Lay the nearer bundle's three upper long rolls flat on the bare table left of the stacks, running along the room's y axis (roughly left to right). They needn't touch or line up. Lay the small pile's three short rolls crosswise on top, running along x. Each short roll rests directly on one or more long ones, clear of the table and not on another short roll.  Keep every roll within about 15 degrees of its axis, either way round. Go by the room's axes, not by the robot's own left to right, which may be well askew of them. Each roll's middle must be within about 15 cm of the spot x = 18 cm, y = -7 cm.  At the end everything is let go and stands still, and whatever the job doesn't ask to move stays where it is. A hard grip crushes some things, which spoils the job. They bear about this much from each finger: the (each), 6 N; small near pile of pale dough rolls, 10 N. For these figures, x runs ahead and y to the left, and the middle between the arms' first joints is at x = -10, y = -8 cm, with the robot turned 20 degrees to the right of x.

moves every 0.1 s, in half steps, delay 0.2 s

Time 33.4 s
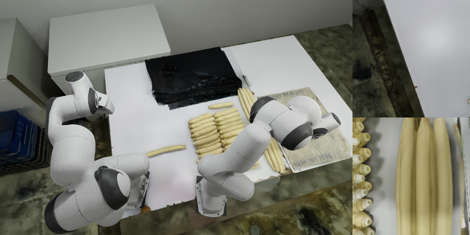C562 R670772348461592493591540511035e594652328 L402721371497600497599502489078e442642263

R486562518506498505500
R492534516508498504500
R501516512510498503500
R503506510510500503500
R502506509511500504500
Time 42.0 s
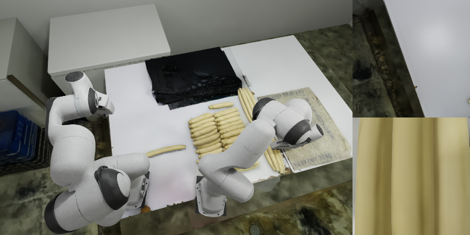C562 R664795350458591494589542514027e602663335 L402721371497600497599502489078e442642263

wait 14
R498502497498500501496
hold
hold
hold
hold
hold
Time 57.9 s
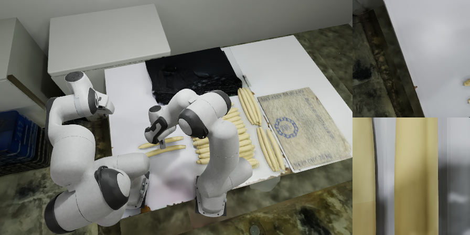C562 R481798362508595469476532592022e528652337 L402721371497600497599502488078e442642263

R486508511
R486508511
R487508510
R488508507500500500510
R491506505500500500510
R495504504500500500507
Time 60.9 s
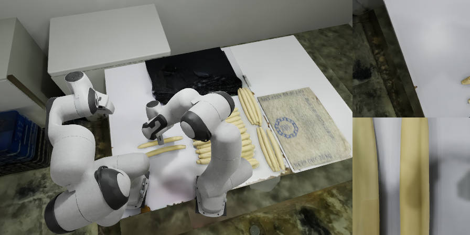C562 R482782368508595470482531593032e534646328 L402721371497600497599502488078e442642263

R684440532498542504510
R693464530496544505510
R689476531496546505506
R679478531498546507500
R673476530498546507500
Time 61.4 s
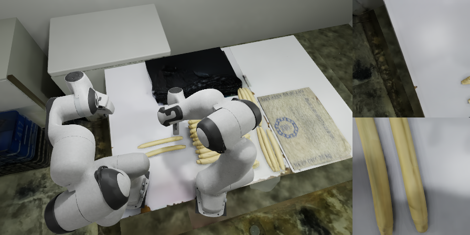C562 R512772377501595469506530595042e546638318 L402721371497600497599502488078e442642263

R670472527499546508500
R671472522501548507500
R672472516501548507500
R673474505502548506500
R673476498502546506500
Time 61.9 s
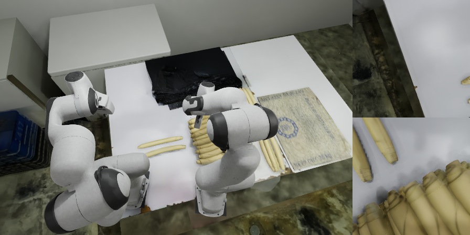C562 R547769384492595471535530589041e555636315 L402721371497600497599502488078e442642263

R674478489502546506500
R675480484504546505500
R676480475502544503500
R675480471504544502500
R673484462504544502500
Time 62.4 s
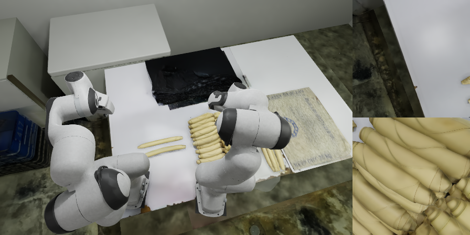C562 R581767383483596477562529573041e562636313 L402721371497600497599502488078e442642263

R672486455504542502500
R672492445503540500500
R670496439503540500500
R669502434502540499500
R671506433502540499500
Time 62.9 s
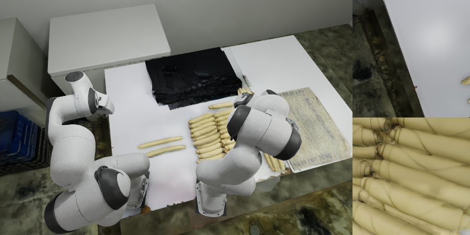C562 R614765373479597487582525552041e569636310 L402721371497600497599502488078e442642263

R674510434502540499500
R675512435502540499500
R663536439502538499500
R651558444503538500500
R605588462501526502500
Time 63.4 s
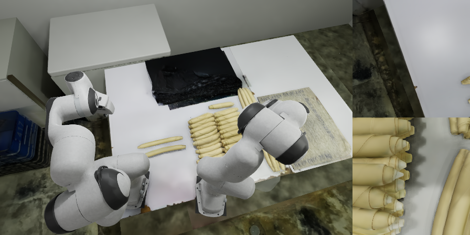C562 R645764357480598493594521527041e578639313 L402721371497600497599502488078e442642263

R567610479501518502500
R530610497501508502500
R507600509
R502568516
R505536516
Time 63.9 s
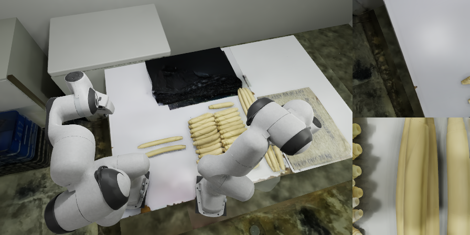C562 R657780350479598495597521514041e588645322 L402721371497600497599502488078e442642263

R511514514507498499500
R513502510508500501500
R512500509508500501500
R509502508508500501500
R508502507506500501500
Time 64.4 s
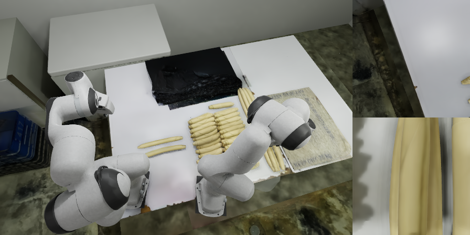C562 R657784351479598494597521514041e590648326 L402721371497600497599502488078e442642263

R504504505
R501504504
R500506503
R500506503
R500504500
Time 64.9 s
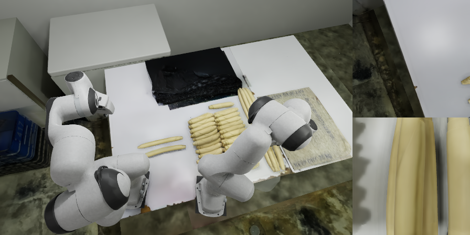C562 R658784352479598497597521515041e591649325 L402721371497600497599502488078e442642263

hold
hold
hold
hold
hold
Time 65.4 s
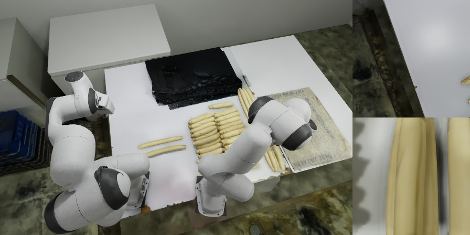C562 R658784352479598497597521515041e592650326 L402721371497600497599502488078e442642263

R494518499
R488538497500502500500
R485552497
R481560495
R482556493
R485544494
R488530494
R492520496
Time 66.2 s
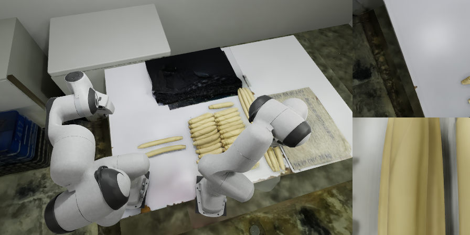C562 R656794352479598496597521514041e594653330 L402721371497600497599502488078e442642263

R495510496
R496502498
hold
hold
R497498500503500500494
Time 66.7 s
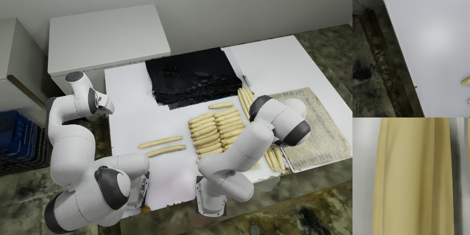C562 R655797351479598496597521514039e596655331 L402721371497600497599502488078e442642263

R497498500503500500494
R497498500
R499496498
R499496498
R497496500
R497496500
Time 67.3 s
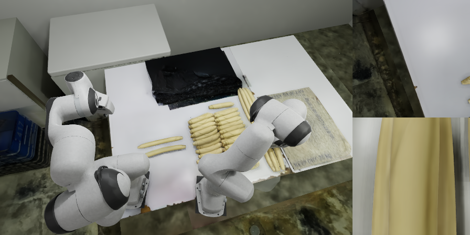C562 R655797351479598497597521514033e596655331 L402721371497600497599502488078e442642263

R497496500
R496496498
R496496498
R494496499
R494496499
R494496499
R497496500
R497498500
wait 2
R500500500498500501496
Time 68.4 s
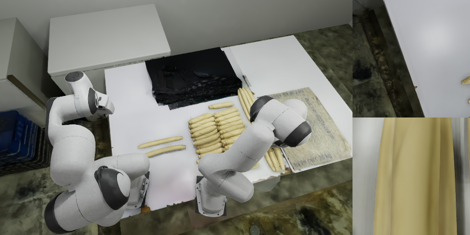C562 R655796351479598497597521514034e596655330 L402721371497600497599502488078e442642263

hold
hold
hold
hold
hold
